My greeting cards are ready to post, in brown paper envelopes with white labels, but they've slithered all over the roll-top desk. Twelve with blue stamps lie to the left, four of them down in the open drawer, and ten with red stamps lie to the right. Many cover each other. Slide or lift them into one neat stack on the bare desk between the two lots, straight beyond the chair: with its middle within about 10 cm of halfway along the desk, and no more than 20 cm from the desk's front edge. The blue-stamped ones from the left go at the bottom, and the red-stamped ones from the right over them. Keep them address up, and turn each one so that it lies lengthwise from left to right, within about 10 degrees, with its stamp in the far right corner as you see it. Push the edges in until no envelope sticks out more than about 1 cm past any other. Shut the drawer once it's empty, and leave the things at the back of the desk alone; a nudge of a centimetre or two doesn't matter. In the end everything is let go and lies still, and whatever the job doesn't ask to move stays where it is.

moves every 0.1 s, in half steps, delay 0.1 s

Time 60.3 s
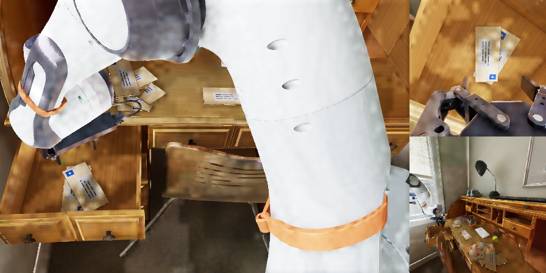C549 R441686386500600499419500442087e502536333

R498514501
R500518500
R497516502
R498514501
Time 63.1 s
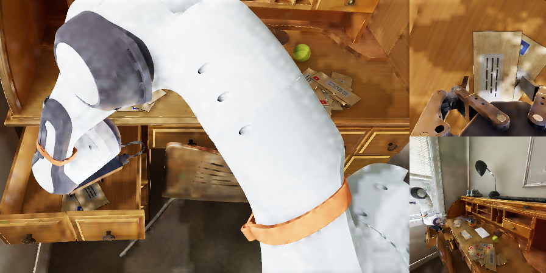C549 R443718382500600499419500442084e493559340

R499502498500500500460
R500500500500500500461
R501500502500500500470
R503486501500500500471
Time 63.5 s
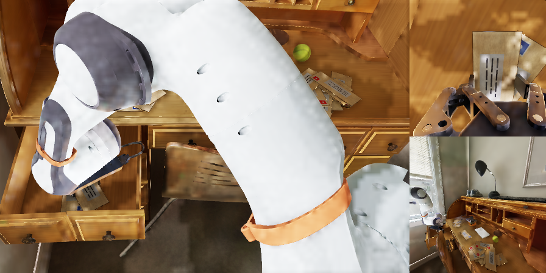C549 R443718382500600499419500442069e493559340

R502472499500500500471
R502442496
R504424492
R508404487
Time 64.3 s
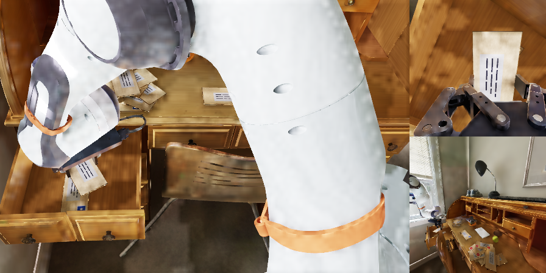C549 R445686380500600500419500442069e502534331

R512408485
R510426486
R509438489
R504468492
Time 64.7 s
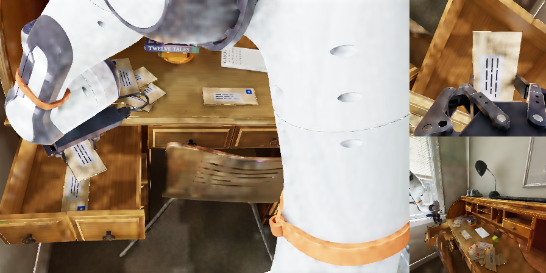C549 R447669378500600500419500442069e509524324

R502490496
R502504499
hold
hold
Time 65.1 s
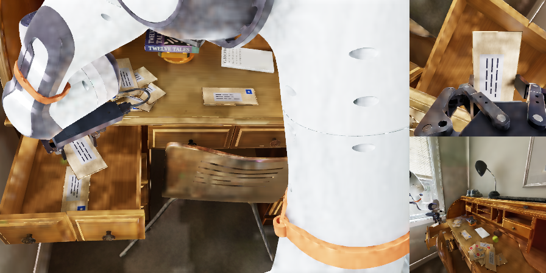C549 R447668378500600500419500442069e511522323

hold
hold
R513494520499512498490
R528490541499526498490
R539484558499532498490
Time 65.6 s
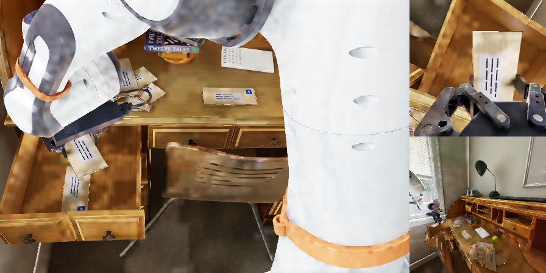C549 R449667380500600499415500447069e511522324

R538484556500532500490
R536484550502534499490
R537484552502534499490
R540484552499534498490
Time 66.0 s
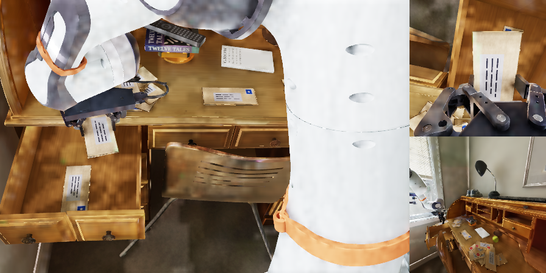C549 R457664392500600500405500470069e514521326

R541484554499534498490
R543486553499532498490
R541490547500532500490
R546492546500534500490
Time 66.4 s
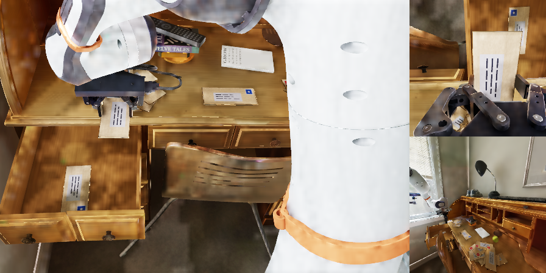C549 R466661403500600499400500495069e516521328

R550492549500534500490
R550494546499534498490
R549496544499534498490
R552496542499534498490
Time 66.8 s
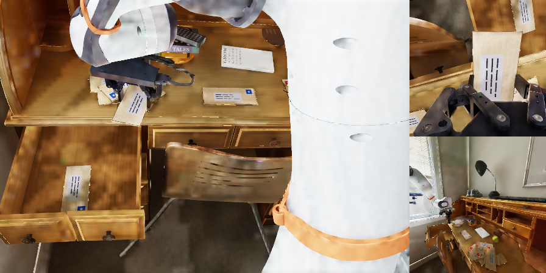C549 R478660414500600499403500525069e519522330

R553496539500532500490
R556498537500532500490
R558500536499534498490
R558502533499534498490
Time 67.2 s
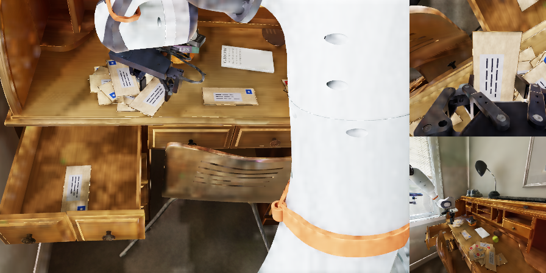C549 R489659421499600499411500545069e521522333

R558500533500534500490
R560502527500534500490
R562502528500534500490
R562504528499534498490
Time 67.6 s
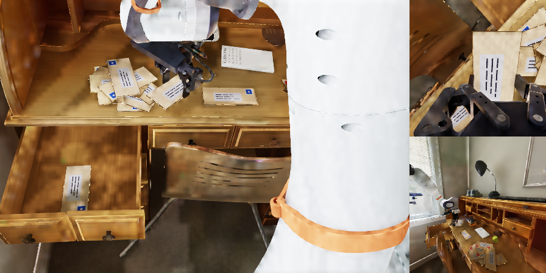C549 R504660428499600500428500569069e523524336

R561504529499532498490
R560504527499532498490
R561506526500534500490
R561508526500534500490
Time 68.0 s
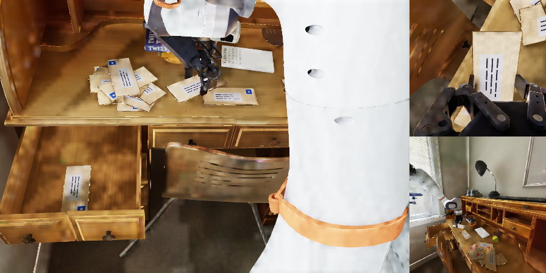C549 R515660433499600499445500583069e525525339

R562510528500534500490
R558516529499534498490
R560518527499534498490
R554524526499532498490
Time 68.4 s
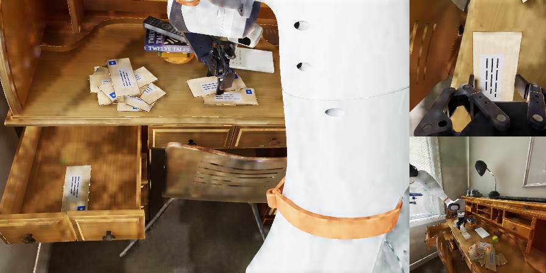C549 R529663438499600500468500595069e527528343

R545526520500528500490
R526518514500518500490
R517518510500512500490
R511520509500510500490
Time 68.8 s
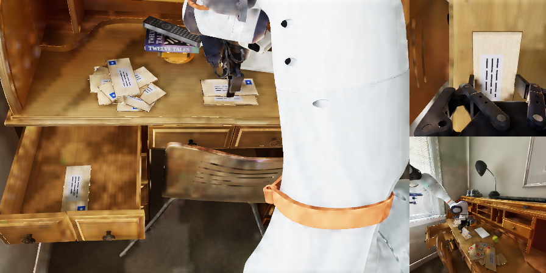C549 R537668441499600500485500599069e528533347

R516526509500508500490
R510518508500506500490
R502512506
R498510504
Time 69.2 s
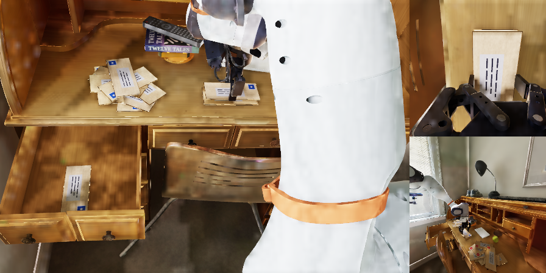C549 R540672443499600500490500600069e528536350

R499514503
R502516503
R501508504
R499508503
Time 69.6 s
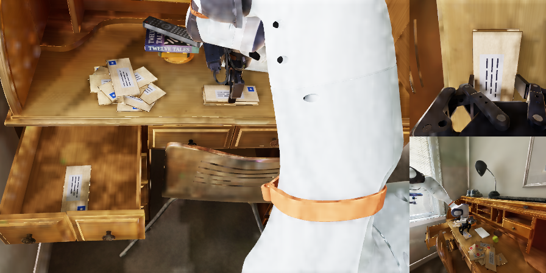C549 R540675443499600499491501600069e528537351

R498508501
R498508501502500499518
R499504503502500499518
R499498503500500500518
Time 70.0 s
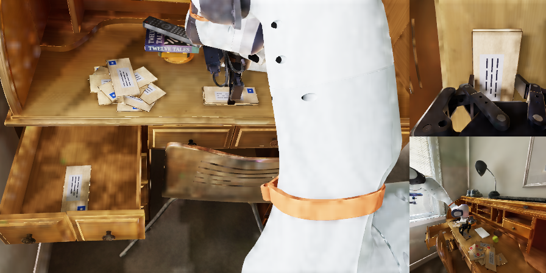C549 R540676443499600500490500600076e528538351

R500498500499500498511
hold
hold
hold
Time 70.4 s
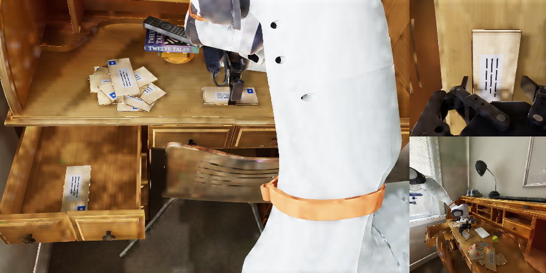C549 R539676443499600500490500600087e527538351

hold
hold
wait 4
R500478500
R499458498
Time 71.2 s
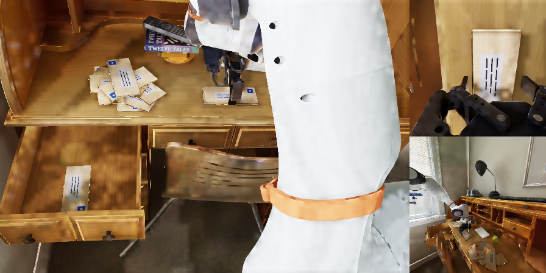C549 R540676443500600500490500600087e527537351

R486436490499492503500
R476434482499482503500
R462448472500478500500
R454460468500476500500
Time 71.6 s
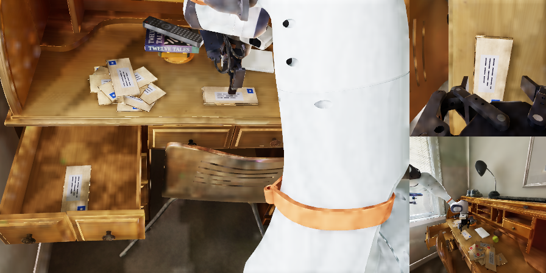C549 R535662441499600499480500598087e528530345

R445474462500476500500
R447478464500476500500
R444486463502476499500
R439490464503476501500
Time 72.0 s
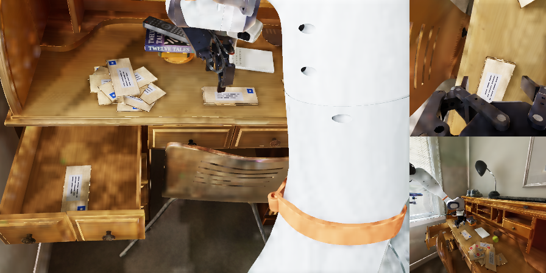C549 R525658435500600499464501593087e526525339

R441496463501476502500
R444498463501476502500
R442500464501476502500
R438500462501476502500
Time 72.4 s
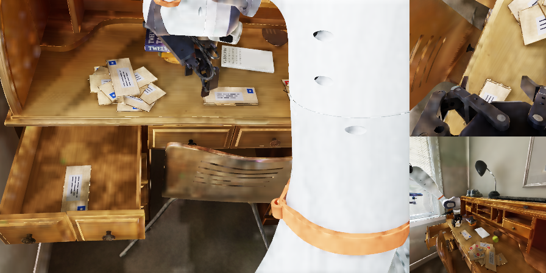C549 R512657428500600499448501586087e524522334

R441500463500476500500
R445500465500476500500
R442500464501476502500
R441500463501476502500
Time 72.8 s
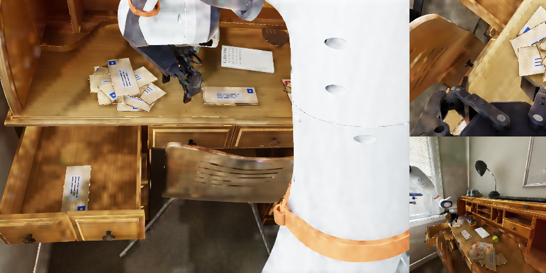C549 R499658420500600499434501575087e522520330

R441500463501476502500
R441500463501476502500
R440500465501476502500
R442500464503476501500
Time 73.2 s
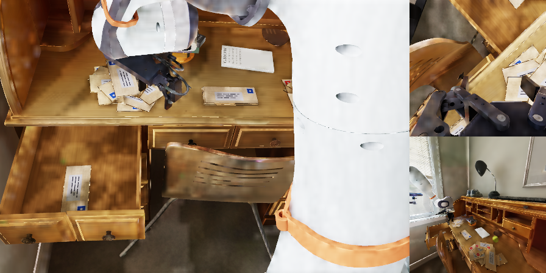C549 R486658413500600499421500562087e520519327

R440498465503476501500
R441500463500476500500
R442500464500476500500
R443500466500476500500
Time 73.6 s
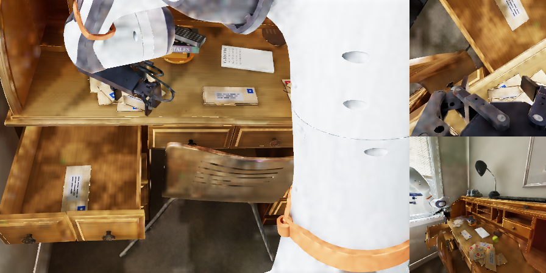C549 R474658405500600500411500546087e517519325

R440502465501476502500
R440502468501476502500
R440508468501476502500
R440512468500476500500
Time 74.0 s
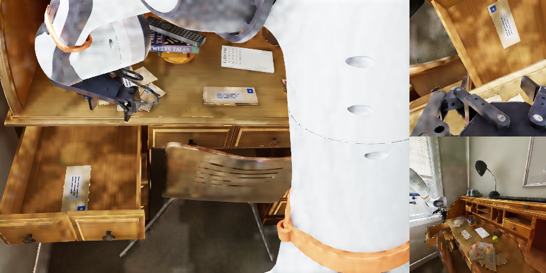C549 R461659398500600500404500530087e514520323

R442518467500476500500
R443522469500476500500
R447530471501476502500
R449536474501476502500
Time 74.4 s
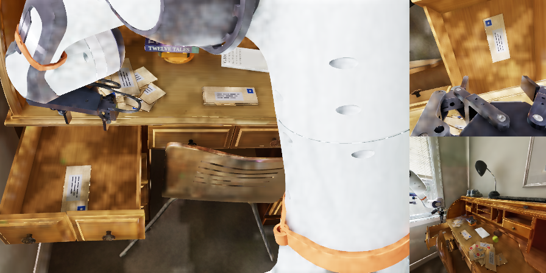C549 R449663390500600500401500512087e509523323

R454546478501476502500
R458550480500476500500
R467558486500478500500
R473560489501480502500
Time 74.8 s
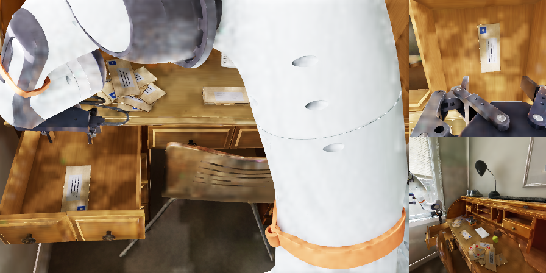C549 R439674385501600500400501492087e502530325

R485538496499488503500
R491532497
R493530500
R492540496
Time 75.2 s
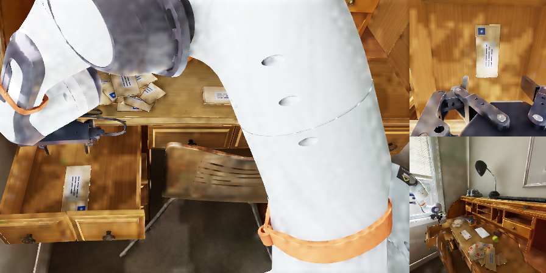C549 R438682384500600500401500487087e499535328

R492530498
R494516499
R496512498
R498520497
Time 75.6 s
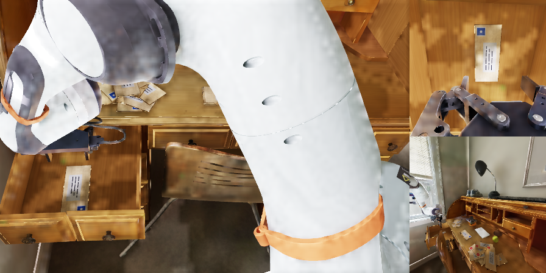C549 R437688384500600500401500487087e497539330

R496518501
R496514501
R496512501
R497514499
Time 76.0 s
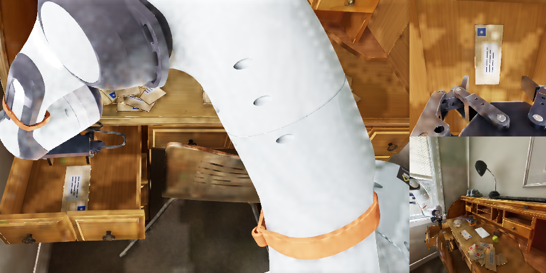C549 R437691384500600500401500487087e495541331

R496510501
R494502499
R496498498
hold
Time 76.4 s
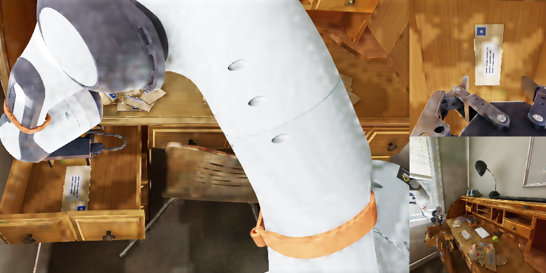C549 R437693384500600500401500487087e495543331

hold
hold
hold
hold
hold
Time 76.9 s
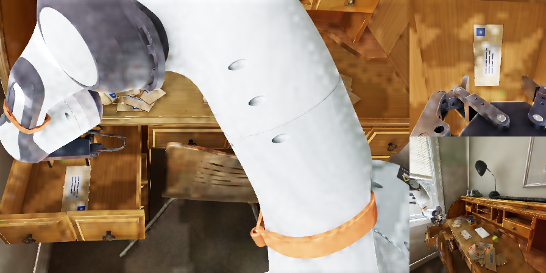C549 R437693384500600500401499487087e495543331

R499522496
R499544491
R499564491
R498566494
R497560495
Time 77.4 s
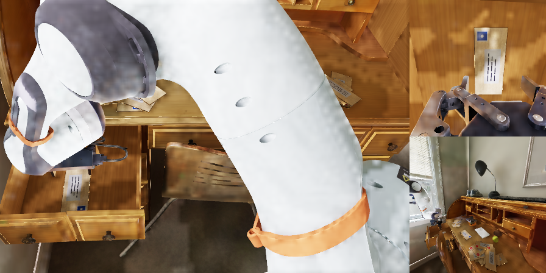C549 R437702382499600499401499487087e492548333

R495556496
R494550499
R496544501
R497534502
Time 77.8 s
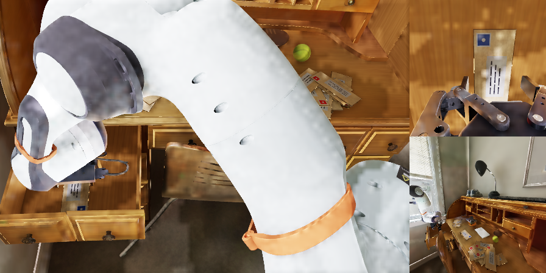C549 R437713381499600499401499487087e489557335

R497528502
R497520502
R497514502
R498508501500500500495
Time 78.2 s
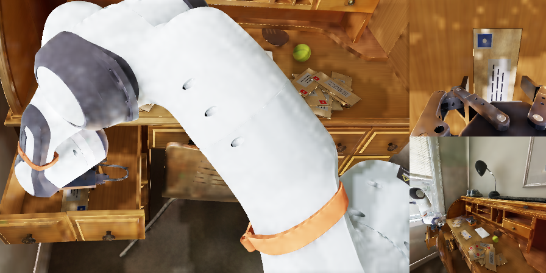C549 R437718381499600499401499487087e488561335

R498504501500500500495
R498502501500500500460
R498502501500500500460
R498502501500500500461
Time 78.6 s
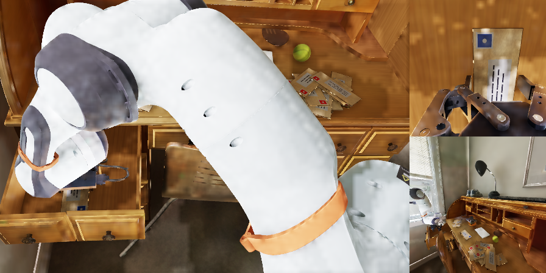C549 R437718381499600499401499487070e488562336

R498502501500500500470
R500488500500500500471
R500474500500500500471
R502442499
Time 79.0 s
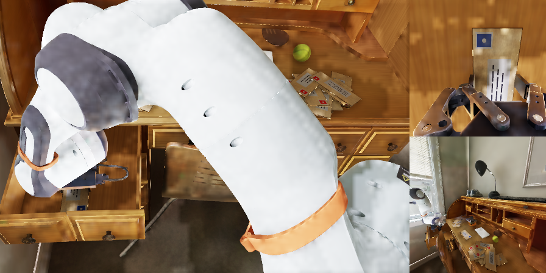C549 R436717381499600500401499487069e489560335

R506422498
R512400497
R515392497
R517386496
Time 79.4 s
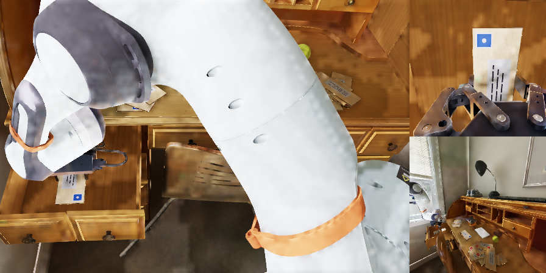C549 R437698381499600499401499487069e494546331

R515386497
R515398497501500497490
R515408497
R513424498
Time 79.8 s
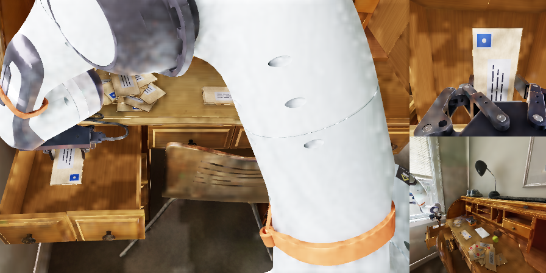C549 R439676381499600499401499487069e501531325

R512434499
R509466499
R506490498
R503506498
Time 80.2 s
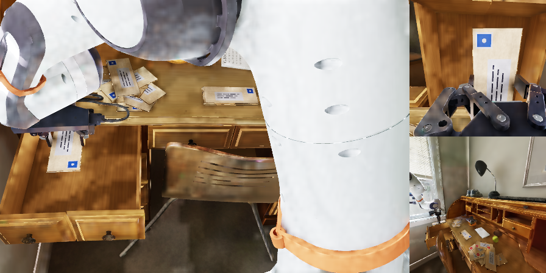C549 R440668381499600499401499487069e505525322

R503502501
hold
hold
hold
